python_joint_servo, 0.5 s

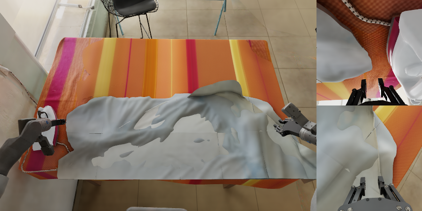R joints 77 75 -70 -54 28 17 65, 525 -569 103, 59 23 -77, 62 -74 26, 25. L joints -123 68 130 -83 56 -50 -24, 544 447 74, 50 3 -87, -7 100 -1, 24. Camera 130 -58 1013, 47 3 -88, 2 -100 -3
right.servo_j([1.349, 1.313, -1.222, -0.946, 0.490, 0.293, 1.135])
right.gripper.move(0.025)
left.servo_j([-2.154, 1.192, 2.267, -1.445, 0.983, -0.879, -0.414])
left.gripper.move(0.024)

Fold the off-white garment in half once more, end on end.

right.servo_j([1.291, 1.244, -1.149, -0.547, 0.434, 0.222, 1.239])
left.servo_j([-2.059, 1.179, 2.225, -1.423, 1.003, -0.858, -0.406])
left.gripper.move(0.026)
